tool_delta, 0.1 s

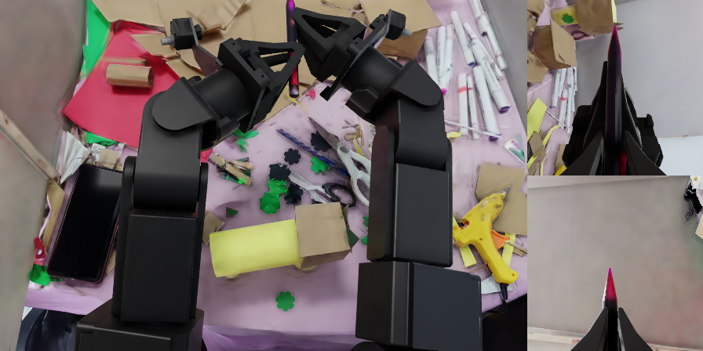R 57 421 383, -76 -14 63, -18 98 1, 7. L 48 419 326, 74 13 66, 17 -98 -1, 15. Camera 657, 3 92 38, 100 -3 0

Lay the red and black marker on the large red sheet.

R500500500500500500513 L500500500500500500496
